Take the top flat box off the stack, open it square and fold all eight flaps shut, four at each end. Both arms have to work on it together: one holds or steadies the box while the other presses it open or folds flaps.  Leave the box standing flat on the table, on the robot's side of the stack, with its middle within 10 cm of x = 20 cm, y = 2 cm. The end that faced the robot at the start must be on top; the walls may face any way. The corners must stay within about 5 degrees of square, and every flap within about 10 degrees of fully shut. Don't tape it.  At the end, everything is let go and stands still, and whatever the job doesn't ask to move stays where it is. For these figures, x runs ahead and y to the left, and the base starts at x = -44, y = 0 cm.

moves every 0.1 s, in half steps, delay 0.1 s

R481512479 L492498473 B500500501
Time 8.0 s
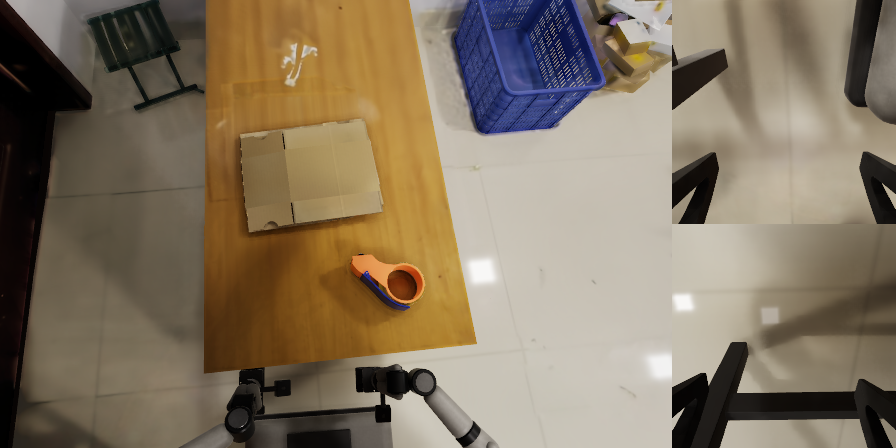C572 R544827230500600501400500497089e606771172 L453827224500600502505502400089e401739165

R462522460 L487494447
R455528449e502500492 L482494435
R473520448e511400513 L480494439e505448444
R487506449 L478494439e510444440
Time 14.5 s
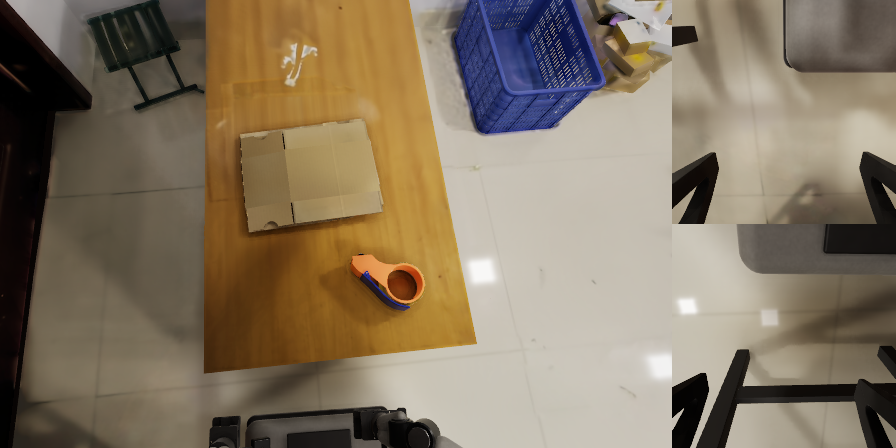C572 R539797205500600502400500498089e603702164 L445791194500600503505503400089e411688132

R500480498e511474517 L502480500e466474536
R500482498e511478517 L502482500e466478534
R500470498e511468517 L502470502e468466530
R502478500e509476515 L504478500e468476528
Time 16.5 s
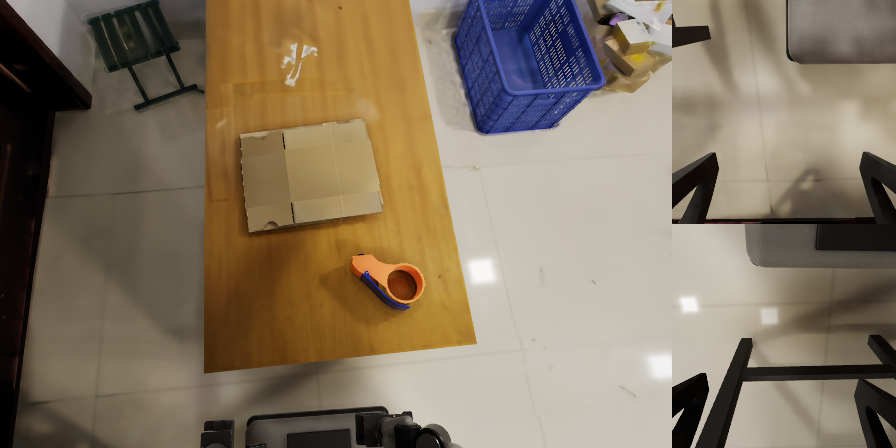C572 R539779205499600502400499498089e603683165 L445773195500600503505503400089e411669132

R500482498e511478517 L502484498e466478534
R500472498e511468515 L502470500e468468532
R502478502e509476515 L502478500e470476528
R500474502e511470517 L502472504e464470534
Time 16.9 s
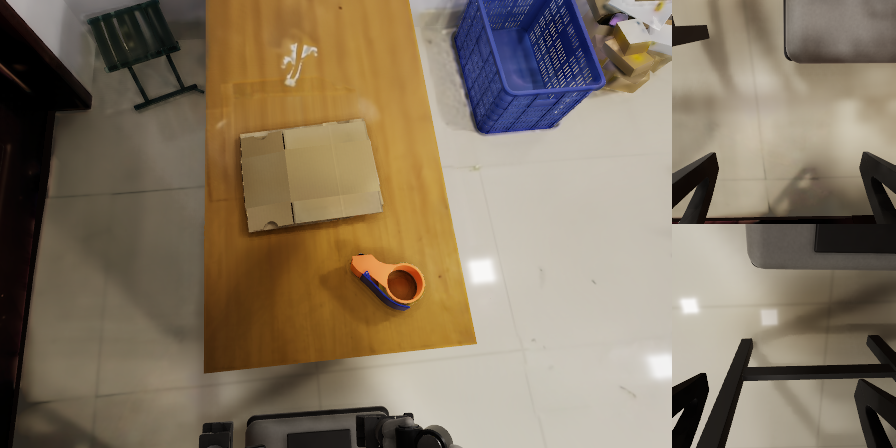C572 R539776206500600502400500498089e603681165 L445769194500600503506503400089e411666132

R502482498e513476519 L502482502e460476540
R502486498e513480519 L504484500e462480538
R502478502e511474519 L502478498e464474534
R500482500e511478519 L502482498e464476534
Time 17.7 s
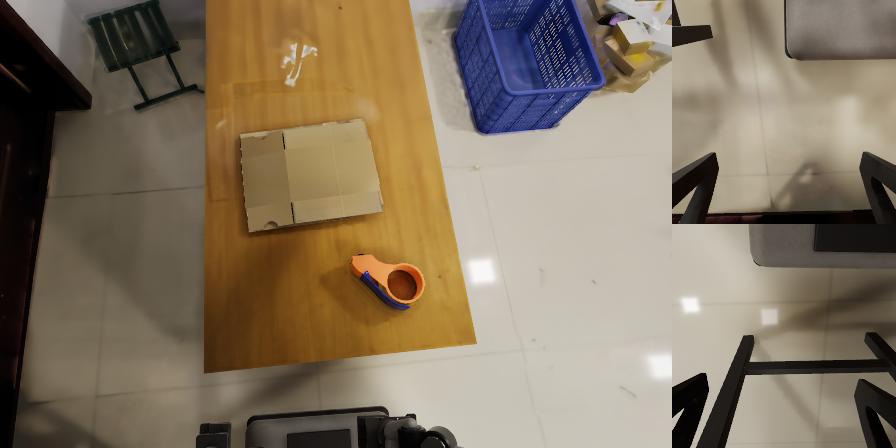C572 R539770205500600501400500498089e603674165 L445764194500600502506502400089e410660133

R500472502e511470515 L502472506e468470532
R500484500e511480517 L502482504e466478536
R500480498e511474517 L502478500e466474532
R500482498e511478517 L502482500e466478532
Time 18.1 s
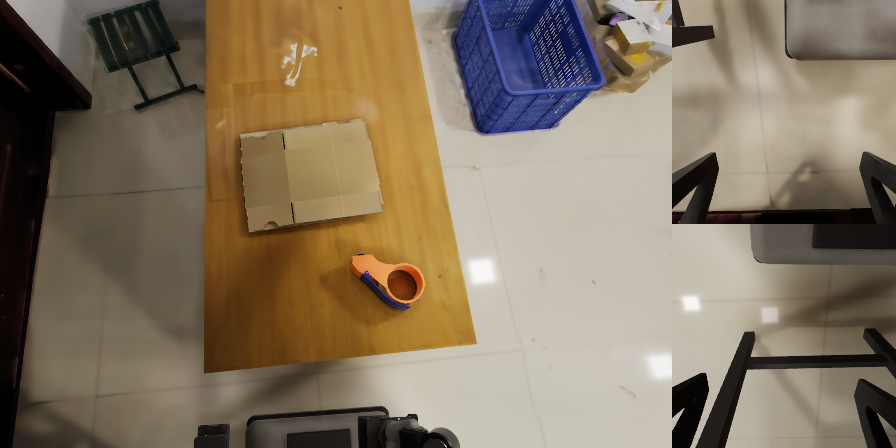C572 R539767205500600501400500498089e603671165 L445761194500600502505502400089e411656132

R500470498e509468515 L502472500e468468530
R500464502e509462513 L504464500e470462528
R500472502e511470517 L502472504e466470532
R500482500e511478517 L502482504e464478536
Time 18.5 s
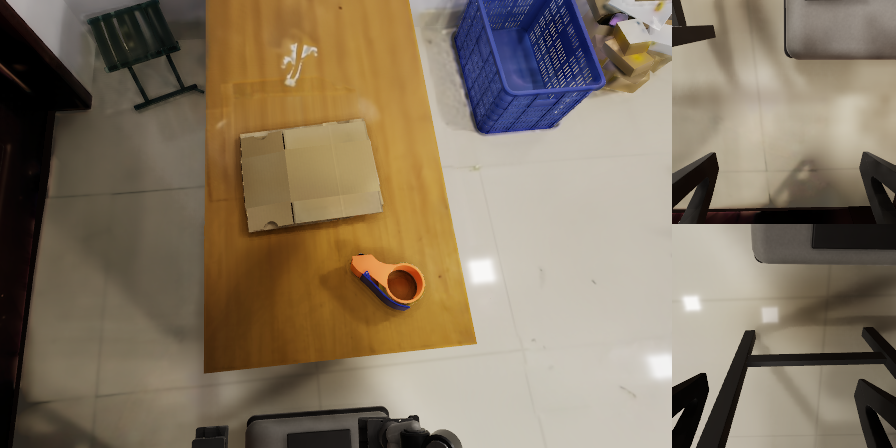C572 R539762206500600502400500498089e603667165 L445756194500600502505502400089e411653132

R500480498e511474517 L502480500e464474534
R500482498e511478517 L502482500e466478534
R500472498e511468515 L502470498e468466530
R500478502e509474515 L504478498e470476528
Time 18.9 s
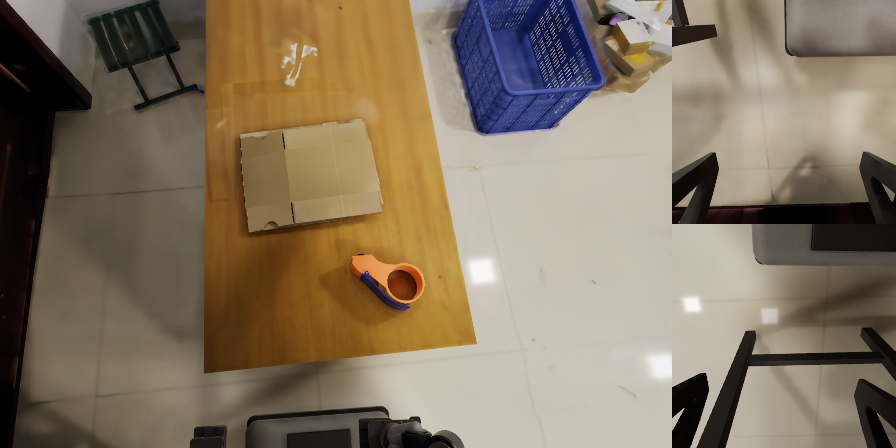C572 R539760205500600501400500498089e603664165 L445753194500600502506502400089e411650133

R500472500e511468517 L502472506e464470536
R500482498e513476519 L502482504e459476542
R500486498e513480519 L502484502e462480538
R500478502e513474519 L500478498e464474534
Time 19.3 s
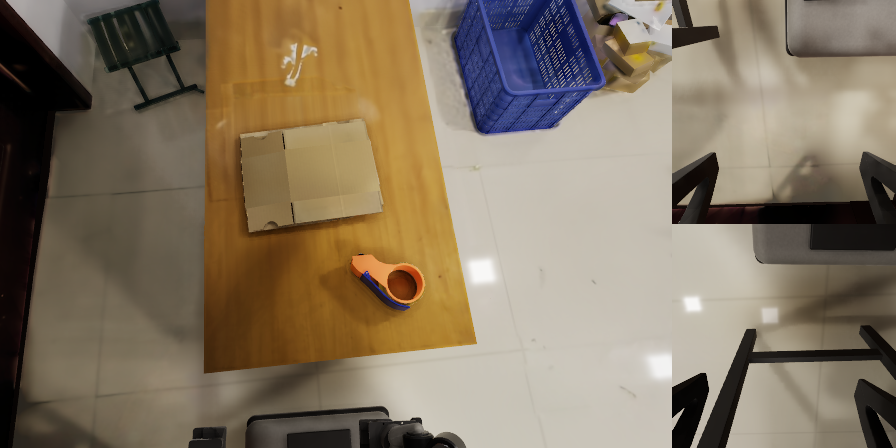C572 R539757205500600501400500498089e603661165 L445750195500600502505502400089e411647133

R500480502e513478517 L500482500e464478532
R502470500e511466517 L502472500e466468532
R498478496e509474515 L504478500e468476530
R500470498e509466513 L504470496e470466526
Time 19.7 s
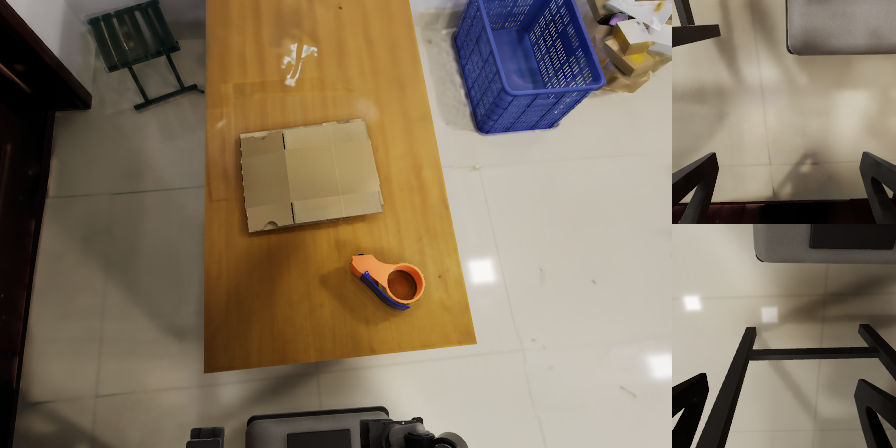C572 R539754205500600501400500497089e603658165 L445747194500600502505502400089e410644133

R500464500e509462513 L502464500e472462524
R500472502e511470515 L502472506e468470530
R500482500e511480517 L502482502e466478534
R500480498e511474517 L502480498e468474532
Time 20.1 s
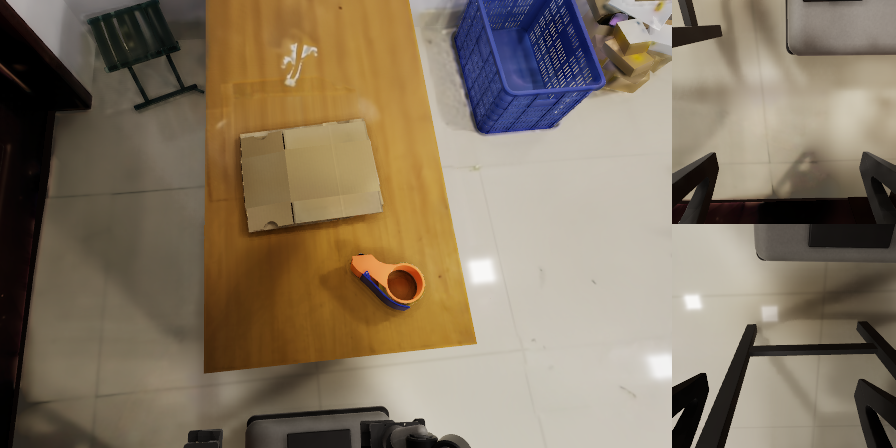C572 R539750206499600502400500498089e603654165 L445743194500600502505502400089e411640133

R500484498e511478517 L502484500e466478532
R500470500e509466515 L502472500e468468530
R502464502e509462513 L502464500e472462526
R500472502e511470515 L502472504e468470532
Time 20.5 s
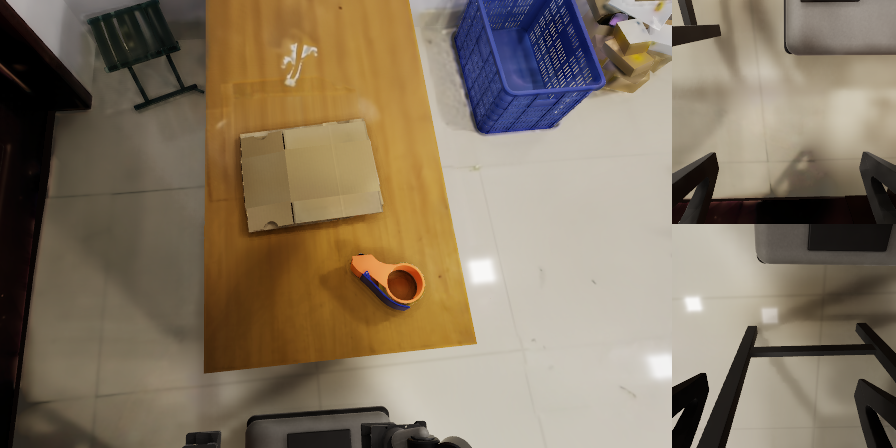C572 R539746205500600502400500498089e603651165 L445740194501600502506502400089e411637133

R500484498e513480517 L502482504e464478536
R500480496e511474517 L502478502e466474534
R500482498e511478517 L502482502e466478534
R500468500e511466515 L500470500e468466530
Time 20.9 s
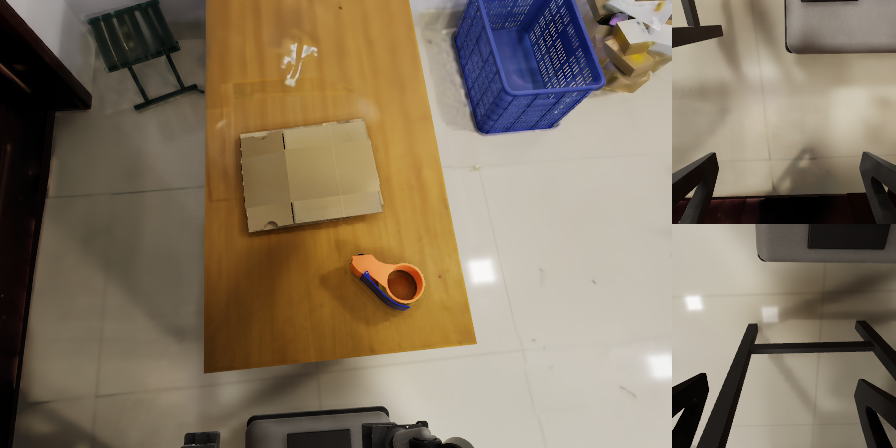C572 R539743205500600501400500498089e603648165 L445737194500600502505502400089e411633133

R500478500e509474515 L502478500e470476528
R500474500e511468517 L502472506e464470534
R500482498e513476521 L502480504e459476542
R500486498e513480519 L502484500e462478538
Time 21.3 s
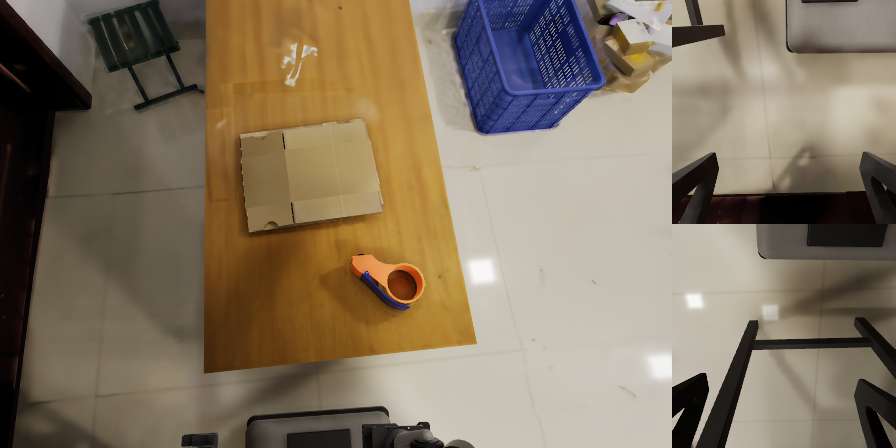C572 R539740205500600501400500498089e603644164 L445733195500600502505502400089e411630132

R500478502e513474517 L500478498e464474534
R500482500e513478517 L502482498e464478534
R502470500e511466515 L502472500e464468534
R500478500e511474515 L504478500e468476532
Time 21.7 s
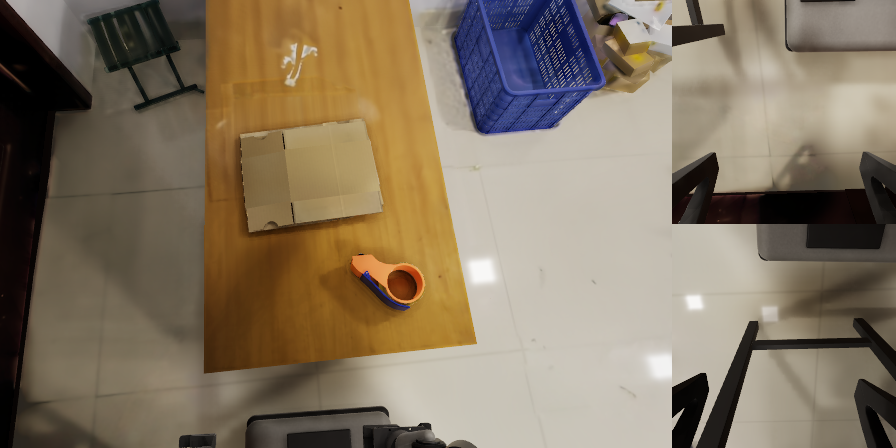C572 R539737205500600501400500497089e603641165 L445731195500600502505502400089e411627133

R500468500e509466513 L502472496e470468528
R500462500e509462513 L504464498e472462524
R500472502e511470515 L502470508e468470532
R500484498e511480517 L502482504e466478534
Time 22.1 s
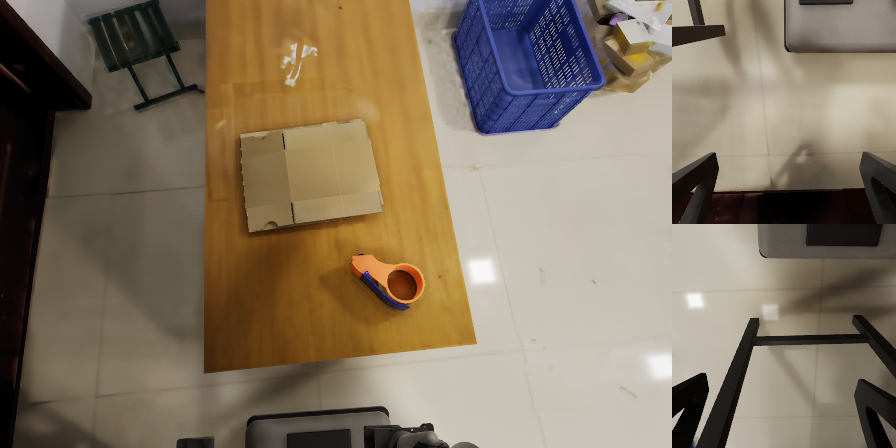C572 R539732206500600502400500498089e603637165 L445726195500600503505503400089e411623132

R500480498e511474517 L502480498e466474532
R500482498e511478517 L502484498e466478532
R500482498e509478515 L502482500e468480530
R498490500e509488515 L504490500e470488526
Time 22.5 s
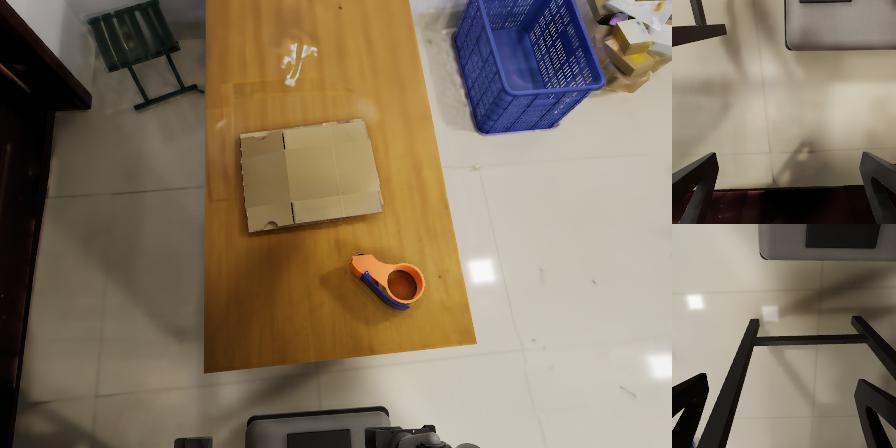C572 R539730205500600501400500498089e603635165 L445724194500600502505502400089e410621133

R498496496e509492515 L504494500e470492528
R500496498e509492515 L502496500e470492528
R500496498e509492515 L502496500e470492528
Re509494515 L502496500e470492528
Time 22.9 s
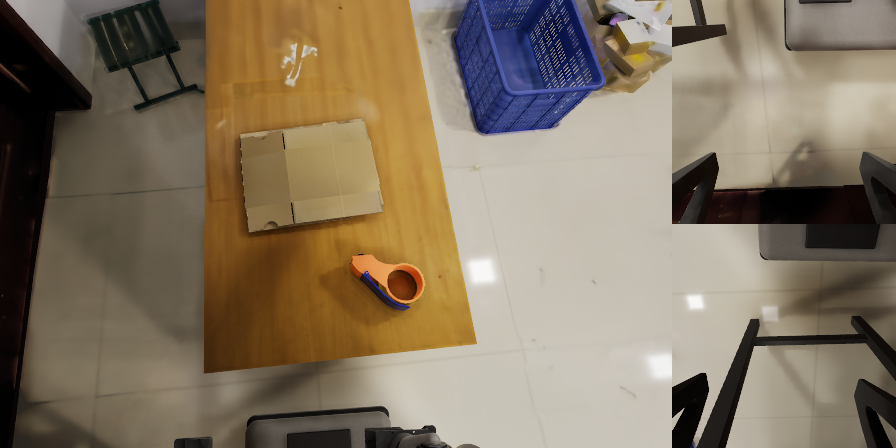C572 R539730205500600501400500498089e603634165 L445724194500600502505502400089e410620133

Re509494515 L502496500e470492528
Re509494515 Le470492528
Re509494515 L500496502e470492528
Re509494515 L500496502e470492528
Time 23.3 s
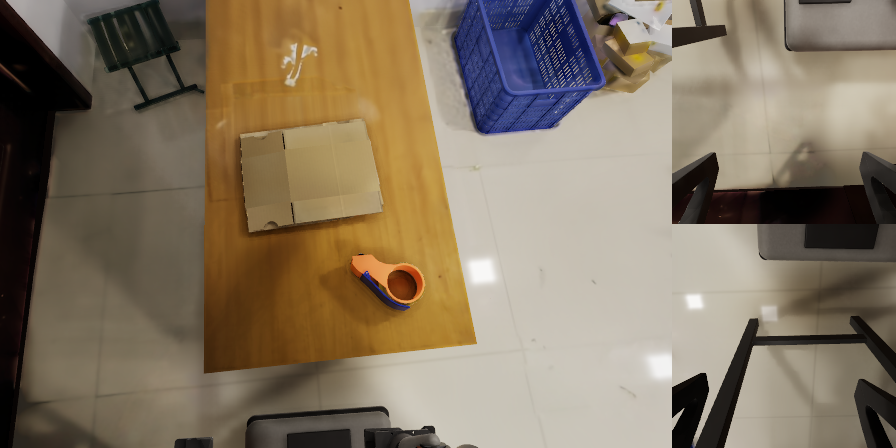C572 R539730205499600501400499497089e603634165 L445724194500600502505502400089e410620133

Re509494515 L500496502e470492528
R502496502e509492515 Le470492528
Re509492515 Le470492528
Re509494515 Le470492528
Re509494515 Le470492528
Re509494515 Le470492528
Re509494517 Le470492528
Re509494517 Le470492528
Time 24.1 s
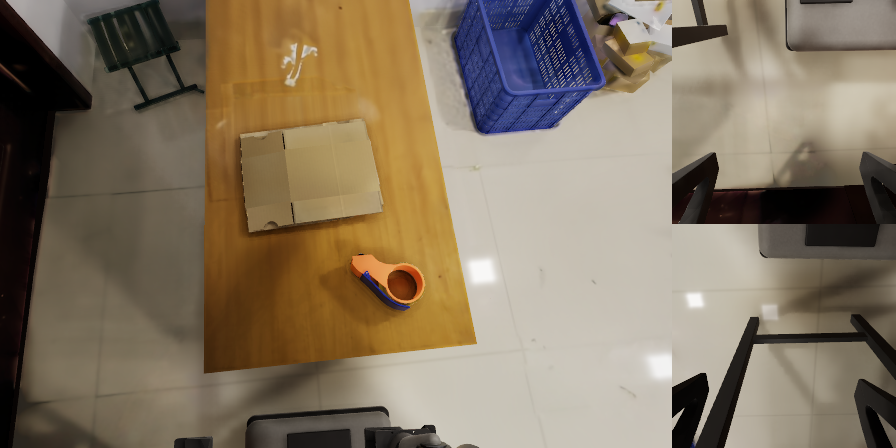C572 R539730205499600501400500497089e603633163 L445724194500600502505502400089e411621130

Re509494517 Le470492528
Re509494517 Le470492528
R493454512506508506500 L500456506500496494489
R489410523509514513500 L499414514503492488489
R488386537515518515500 L502388530509492487483
R490390539515518515500 L504390526507490484489
R479408549517520519500 L514398531507490482485
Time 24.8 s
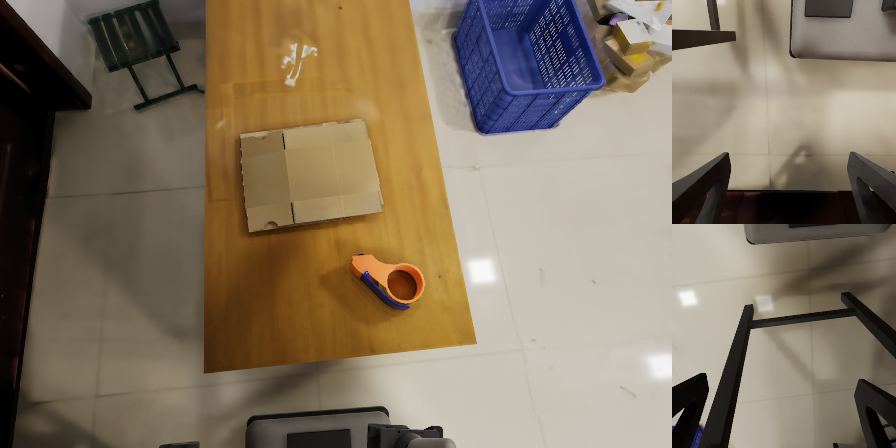C572 R537711211491599509401490509089e602626156 L445704198508600504512503401067e413622119

R472424564519524521500 L518408539507490482491
R470446568517524521500 L520426539505490484487
R470460564517522519500 L518438537503490484492
R477474553513516515500 L516458527503492488500
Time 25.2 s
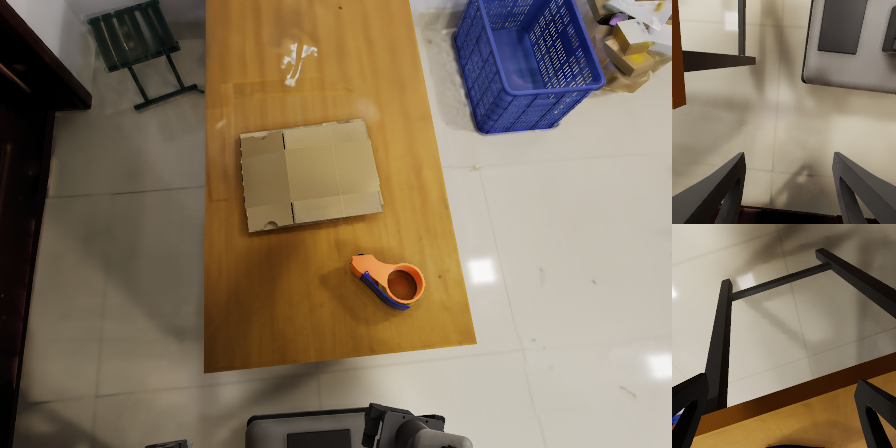C572 R531700223481595523406475522089e601623153 L450687206520597510519506402050e413621117

R475476553511514517494e489492517 L514460531503492490493
R472478562513520519494e486492525 L520456537503490486493
R474472559517514513500 L516462535505492490500
R465472556515512515500 L516468531503492490494
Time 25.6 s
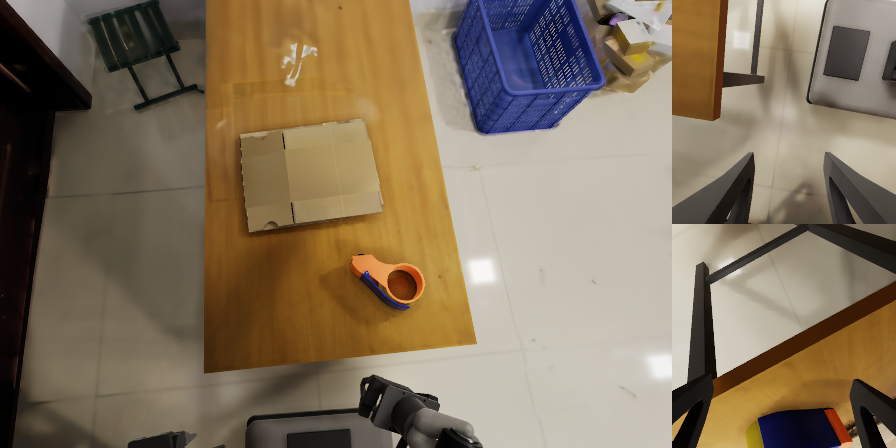C572 R527695234474590535412463530083e600623157 L453679212527595515525508403043e413618121

R468482560513518517500 L522460537503492486494
R475486553511516515500 L516462535503492490500
R475488551511516517500 L518468533501492490493
R472484562513520519500e486500541 L522462539503492486493
